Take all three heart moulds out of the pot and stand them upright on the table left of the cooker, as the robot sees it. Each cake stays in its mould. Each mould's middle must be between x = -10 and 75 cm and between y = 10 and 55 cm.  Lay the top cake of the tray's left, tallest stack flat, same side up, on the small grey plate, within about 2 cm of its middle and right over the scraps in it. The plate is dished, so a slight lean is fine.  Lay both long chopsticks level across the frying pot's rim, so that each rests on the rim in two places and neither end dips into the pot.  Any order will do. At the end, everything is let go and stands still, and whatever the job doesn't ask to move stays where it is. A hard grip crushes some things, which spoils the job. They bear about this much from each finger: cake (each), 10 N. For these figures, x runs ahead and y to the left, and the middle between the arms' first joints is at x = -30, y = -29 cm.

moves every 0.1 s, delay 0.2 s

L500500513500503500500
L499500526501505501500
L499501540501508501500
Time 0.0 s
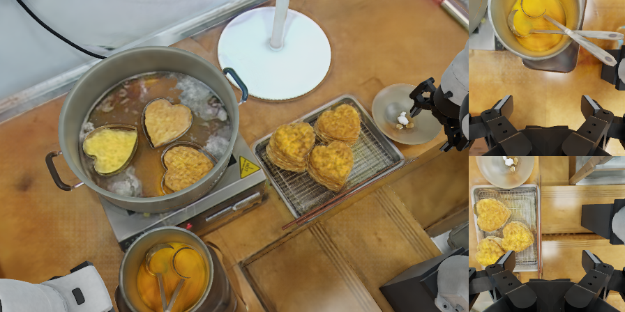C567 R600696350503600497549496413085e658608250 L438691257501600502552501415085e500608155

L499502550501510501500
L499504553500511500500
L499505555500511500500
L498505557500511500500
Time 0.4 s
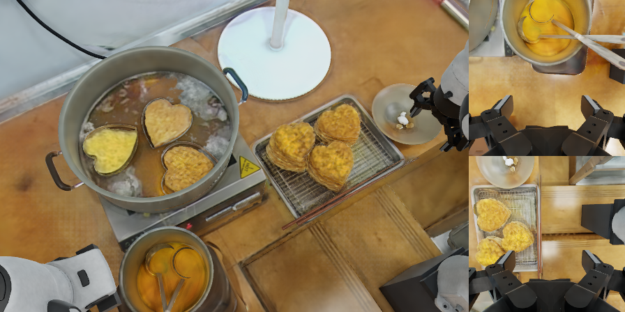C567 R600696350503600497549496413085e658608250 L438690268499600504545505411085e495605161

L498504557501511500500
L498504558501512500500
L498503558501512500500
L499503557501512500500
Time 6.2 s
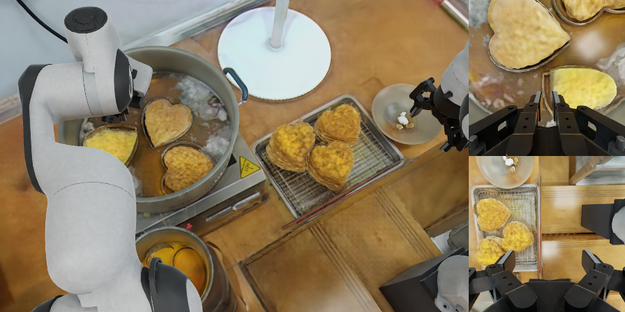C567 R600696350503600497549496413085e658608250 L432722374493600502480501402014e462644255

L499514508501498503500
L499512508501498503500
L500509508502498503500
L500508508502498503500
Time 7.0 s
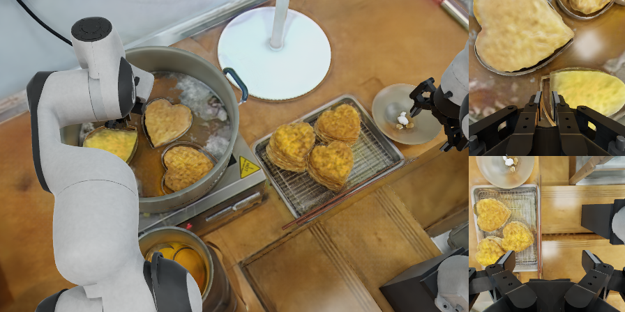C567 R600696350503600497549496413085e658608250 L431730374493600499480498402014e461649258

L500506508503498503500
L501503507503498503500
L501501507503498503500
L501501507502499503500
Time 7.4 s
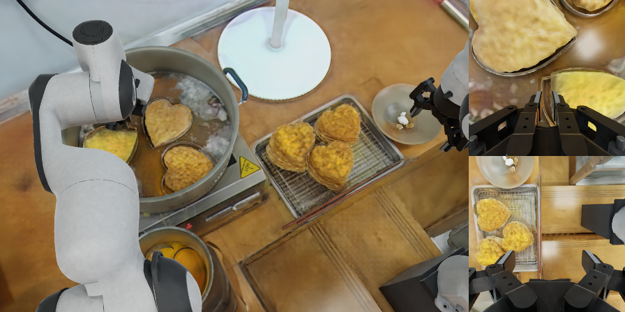C567 R600696350503600497549496413085e658608250 L431732374493600500481498402014e461650258

L501501506502499503500
L501501505502499503500
L501501504
hold
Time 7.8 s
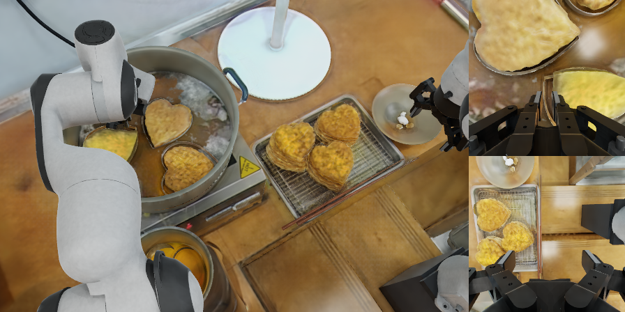C567 R600696350503600497549496413085e658608250 L431732376491600501481499402014e462650259

hold
L498501498
L499501498
hold
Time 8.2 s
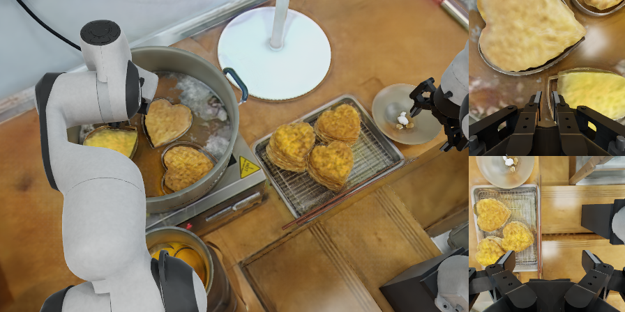C567 R600696350503600497549496413085e658608250 L431732376489599502482500402014e463650259

hold
hold
hold
hold
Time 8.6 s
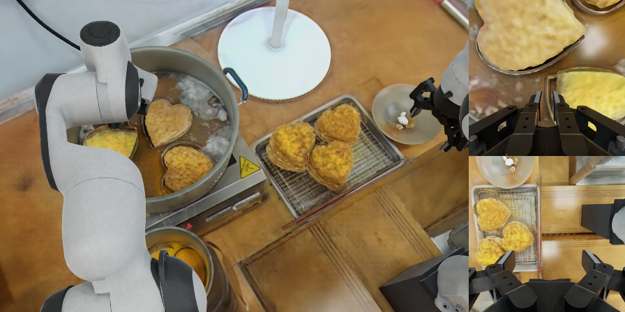C567 R600696350503600497549496413085e658608250 L431733376489599502482500402014e463650259

L500498499
L500501500
L500505500
L500505500
L500507500
L499509501
L499508502
L499509502
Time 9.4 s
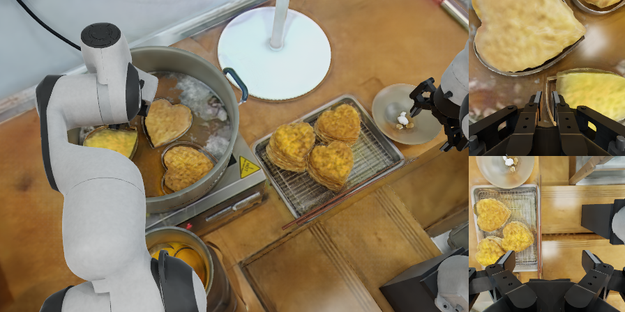C567 R600696350503600497549496413085e658608250 L431734376489599502482500402014e463651259

L499510503
L499510503
L499508503
L499505503
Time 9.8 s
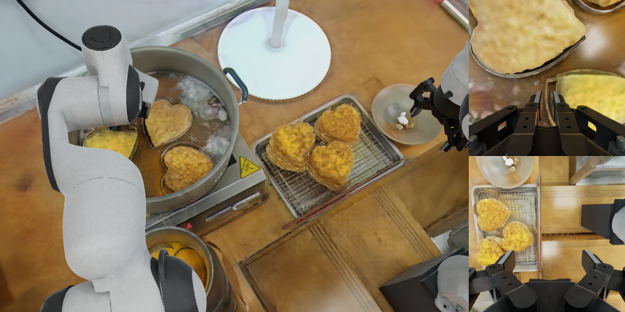C567 R600696350503600497549496413085e658608250 L431736376489599502482500402014e462651259

L499503503
L499502503
L499502503
L499502503
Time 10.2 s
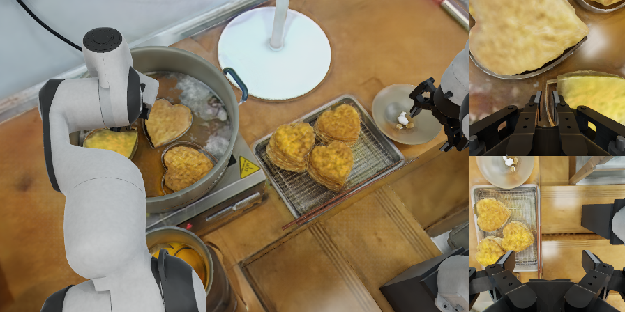C567 R600696350503600497549496413085e658608250 L431737376489599502482500402014e462652259

L499501503
L500500503
L500499503
hold
hold
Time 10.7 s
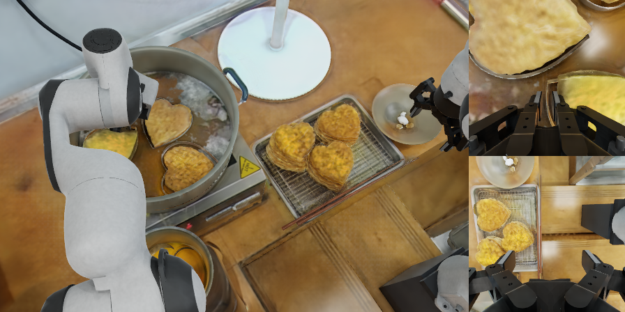C567 R600696350503600497549496413085e658608250 L430737376489599502482500402014e462652260

hold
hold
L501500498
L501500498
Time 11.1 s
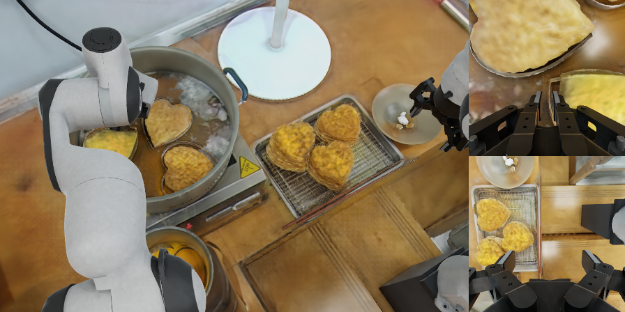C567 R600696350503600497549496413085e658608250 L430737377489599503482501402014e462653260

L500500498
L500500498
L500502497
L500504497
L500505498
L500506498
L499507498
L499507498
L499505499
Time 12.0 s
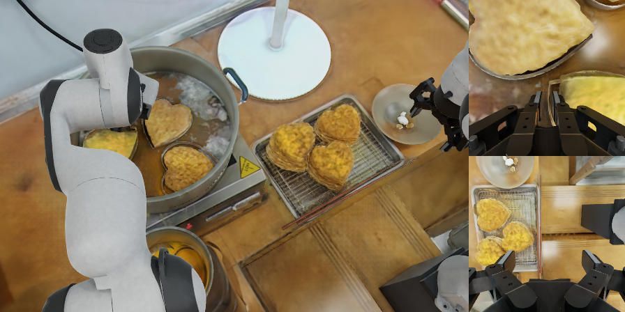C567 R600696350503600497549496413085e658608250 L430739377489599502482500402014e462653260

L499504499
L499503500
L500502500
L500502500
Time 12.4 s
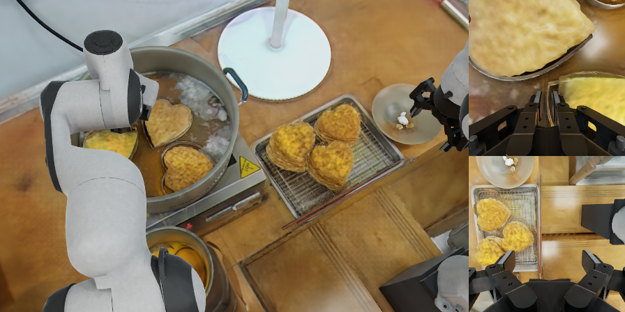C567 R600696350503600497549496413085e658608250 L430740376490599501482499402014e462654260

L500502500
L500502500
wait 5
L500500499500500500486
L500499499500500500486
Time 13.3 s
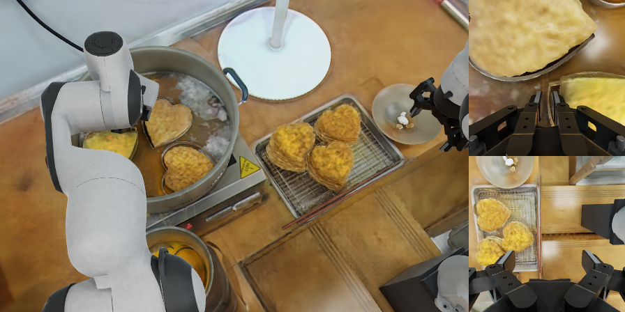C567 R600696350503600497549496413085e658608250 L430740377489599502482500402014e462654260

L500499499500500500488
L500498499
L501498499
L501498499
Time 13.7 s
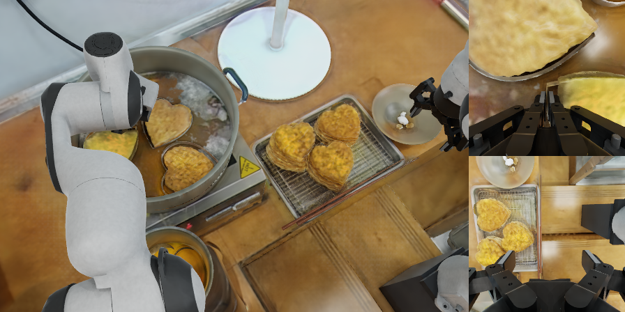C567 R600696350503600497549496413085e658608250 L430741377489599502482500402003e462654260

L501498499
L501498499
L501498499
hold
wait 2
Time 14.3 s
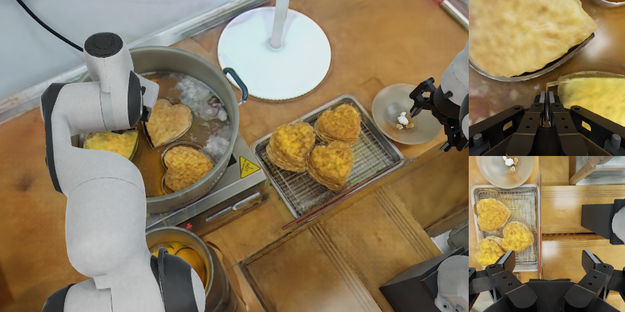C567 R600696350503600497549496413085e658608250 L430741377489599502482500402003e462654260

L500489500
L499480500
L499465500
L499453499
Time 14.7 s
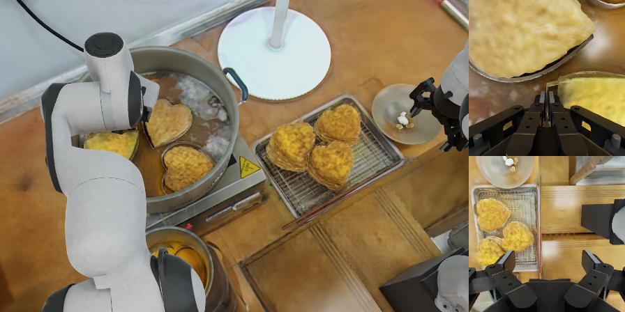C567 R600696350503600497549496413085e658608250 L430740377489599502481500402003e462653260

L499443497
L500437497
L500453498
L500472499
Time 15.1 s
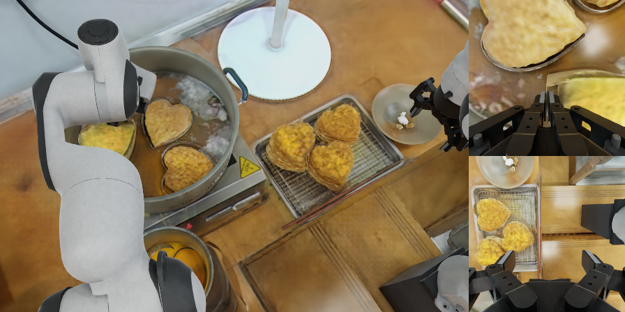C567 R600696350503600497549496413085e658608250 L430728377489599503482501402003e462649258

L500489500
L500499501497501498497
L500501503
L500500506
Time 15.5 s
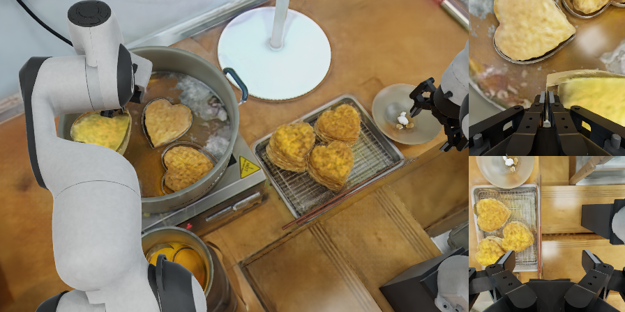C567 R600696350503600497549496413085e658608250 L430719375489599502483500402003e463646257

L500498507
L501496506
L501495504
L501496502
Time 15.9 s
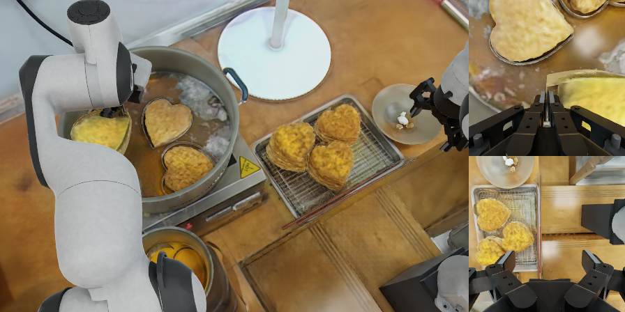C567 R600696350503600497549496413085e658608250 L430720376489599501482499402003e463649258

L501498500
hold
L501501498
L501501498
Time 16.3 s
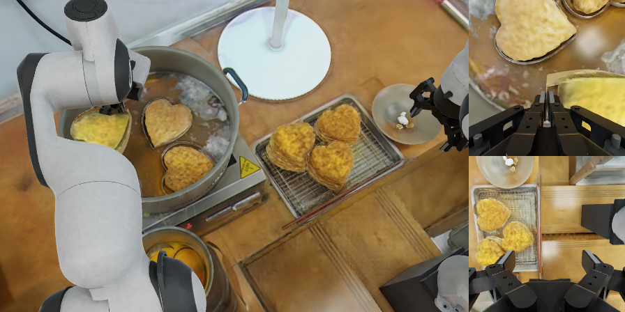C567 R600696350503600497549496413085e658608250 L430718377490600502482500402003e462650259

L501501498
hold
L501483494
L502465489
L501443480
L499427472
L492436461
L485454453
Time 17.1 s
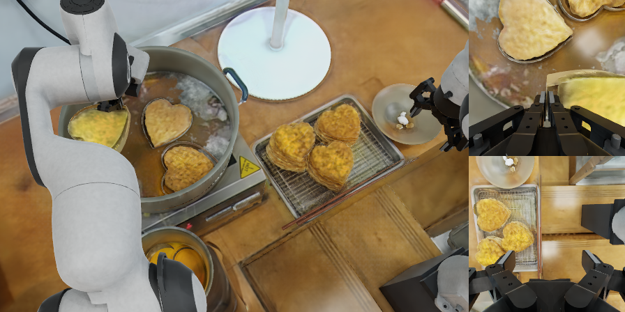C567 R600696350503600497549496413085e658608250 L430711376490600502482500402003e463646257

L480473446
L484489454
L483498455
L482502456
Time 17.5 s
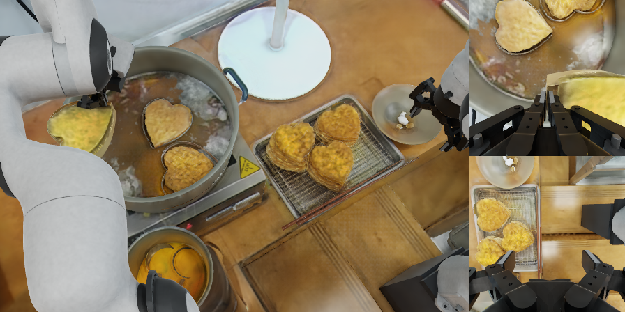C567 R600696350503600497549496413085e658608250 L426695366490599501482499402003e463634249

L479503452
L482501458
L481499456
L480498454
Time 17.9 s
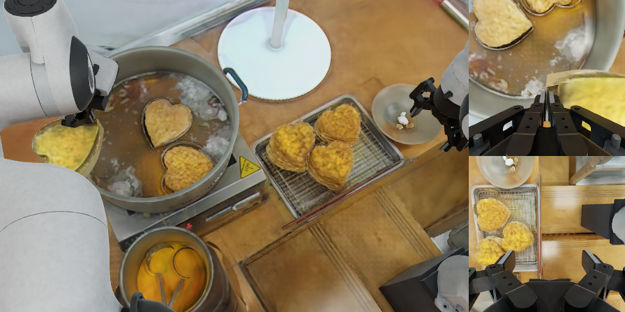C567 R600696350503600497549496413085e658608250 L421696356491600500482498402003e462625241

L478499451
L482499459
L481499457
L481499456503500501497
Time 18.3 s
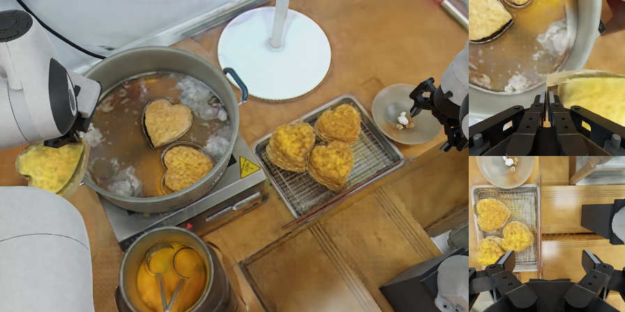C567 R600696350503600497549496413085e658608250 L414696345491600499482498402003e461619234

L479499453503500501497
L483499460503500501497
L482498459503500501497
L481499458503501501497
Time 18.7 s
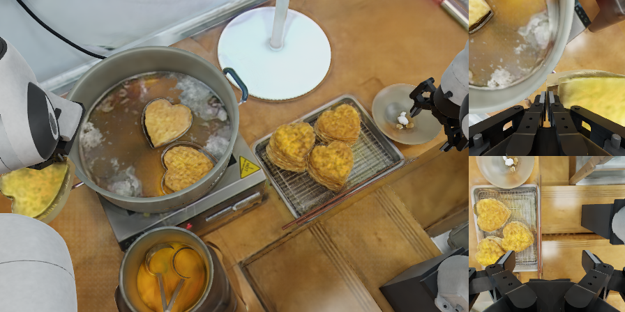C567 R600696350503600497549496413085e658608250 L408697335491600499482498402003e462614227

L479499455503501501497
L482499461503501501497
L482499460503500501497
L481499459503500502497
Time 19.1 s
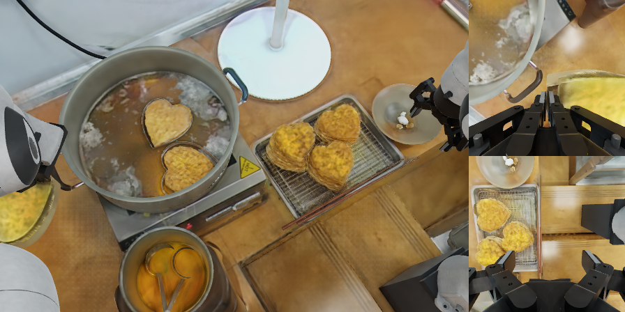C567 R600696350503600497549496413085e658608250 L402697324491600499482498402003e463610220

L479500456503500502497
L483500463503500502497
L483506463
L484512463503501501497
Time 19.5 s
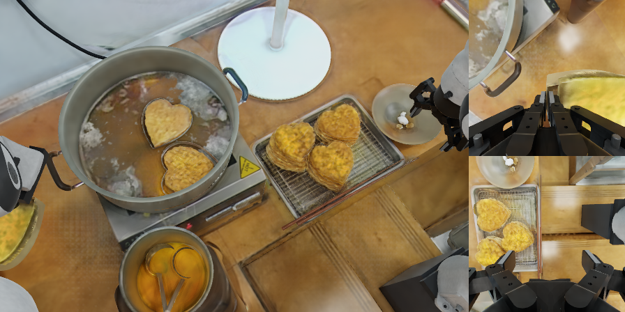C567 R600696350503600497549496413085e658608250 L395697312491600499482498402003e463607214

L482518461
L486516468
L489523474
L493530480503500502497
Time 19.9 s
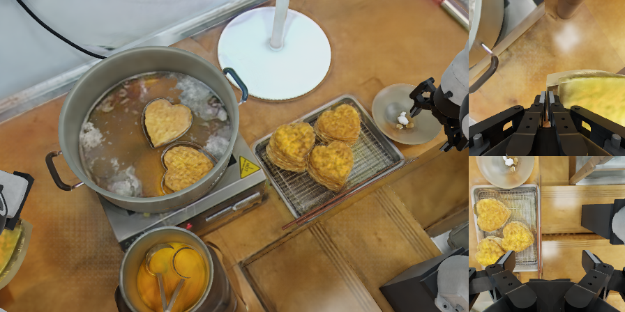C567 R600696350503600497549496413085e658608250 L390701303491600499482498402003e464606211

L495538483503500502497
L497532487
L497536491
L496540496
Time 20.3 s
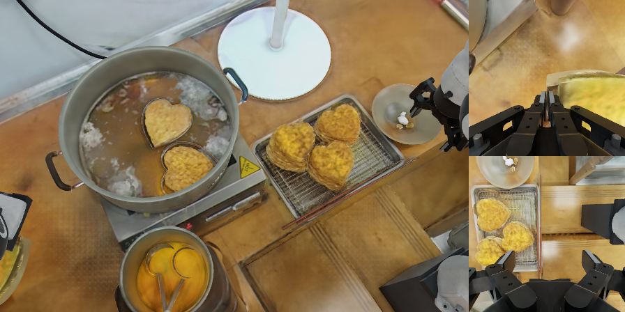C567 R600696350503600497549496413085e658608250 L388710298491600500482498402003e463606210

L496545498
L496538499
L496540499
L495541499
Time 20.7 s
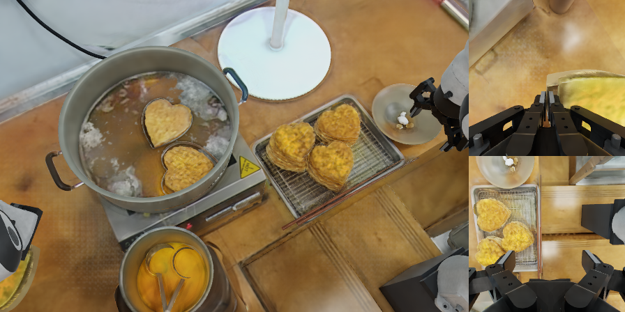C567 R600696350503600497549496413085e658608250 L388721296491600500482499402003e461607212

L495545499
L496537499
L496540499
L496541500
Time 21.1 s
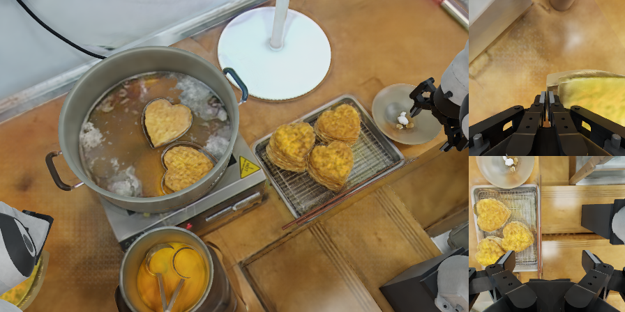C567 R600696350503600497549496413085e658608250 L388733296491600500482499402003e457610217

L495545500
L495537499
L495540499
L495541500
